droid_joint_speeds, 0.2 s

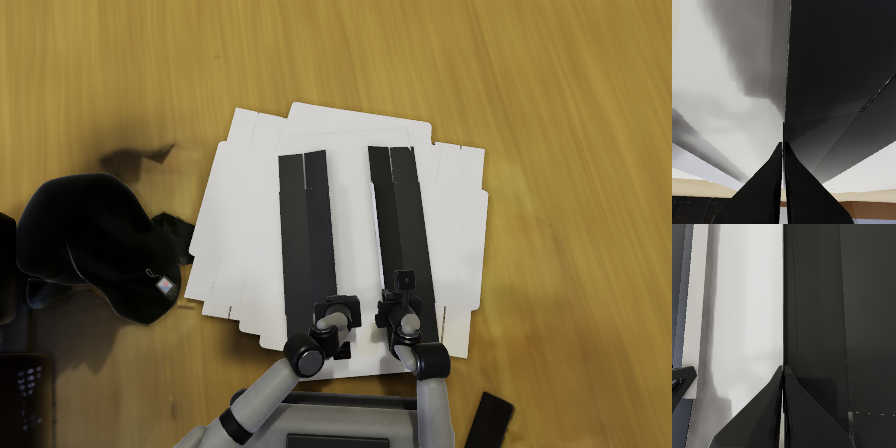R joints 20 7 -7 -112 10 59 -4, 434 -109 55, 51 26 -82, 11 -96 -24, 2. L joints -2 21 -42 -100 -111 -32 -63, 415 8 52, 40 2 -91, -12 99 -3, 2. Camera 417 14 970, 20 1 -98, 4 -100 0

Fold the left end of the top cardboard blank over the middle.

[0.00, 0.00, 0.00, 0.00, 0.00, 0.00, 0.00, 1.00, 0.00, 0.00, 0.00, 0.01, -0.01, 0.01, 0.01, 1.00]
